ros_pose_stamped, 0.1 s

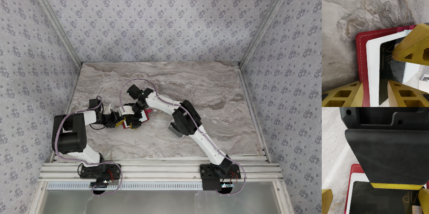R 280 186 30, -28 58 -77, 91 42 -1, 92. L 281 221 20, 28 -66 -70, 26 -65 72, 23. Camera -167 -1 955, 50 0 -87, 0 -100 0
right_pose: {position: {x: 0.2803, y: 0.1856, z: 0.0302}, orientation: {x: -0.506, y: -0.793, z: -0.179, w: 0.289}}
right_gripper: {position: 0.0918}
left_pose: {position: {x: 0.2807, y: 0.2207, z: 0.0202}, orientation: {x: 0.904, y: 0.176, z: 0.081, w: 0.382}}
left_gripper: {position: 0.0233}

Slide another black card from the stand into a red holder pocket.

right_pose: {position: {x: 0.3019, y: 0.1648, z: 0.0249}, orientation: {x: -0.529, y: -0.790, z: -0.172, w: 0.259}}
right_gripper: {position: 0.0930}
left_pose: {position: {x: 0.2768, y: 0.2244, z: 0.0126}, orientation: {x: 0.909, y: 0.184, z: 0.073, w: 0.366}}
left_gripper: {position: 0.0232}
